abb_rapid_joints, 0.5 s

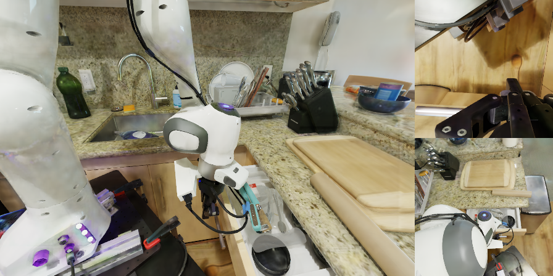R joints 0 19 -24 -157 35 164 -26, 283 -178 -89, -12 7 -99, 54 84 0, 0. Camera 35 -435 368, 63 63 -46, 71 -71 0
MoveAbsJ [0.4,19.4,-23.7,-156.6,34.7,163.6,-25.5], vmax, fine, tool0;
g_MoveTo 0.2;

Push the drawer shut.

MoveAbsJ [-1.4,21.8,-23.0,-151.4,35.5,163.5,-26.4], vmax, fine, tool0;
